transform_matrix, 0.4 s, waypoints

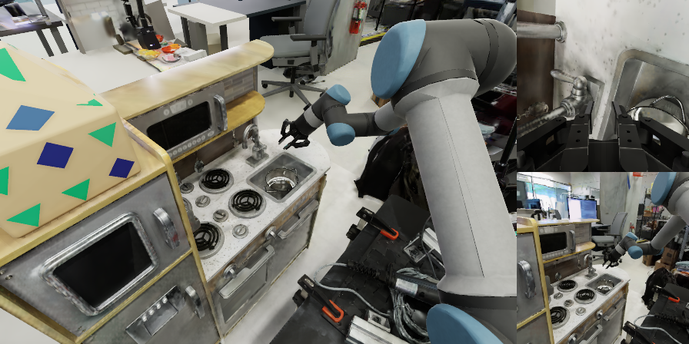R 774 -270 100, 52 26 -81, -78 -25 -57, 21. Camera 230 393 737, 53 -51 -68, -69 -72 0
matrix: 0.354 -0.780 0.516 0.774 -0.932 -0.249 0.263 -0.270 -0.077 -0.574 -0.815 0.100; gripper: 0.021

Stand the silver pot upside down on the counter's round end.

matrix: -0.137 -0.960 0.242 0.755 -0.987 0.154 0.054 -0.223 -0.089 -0.232 -0.969 0.103
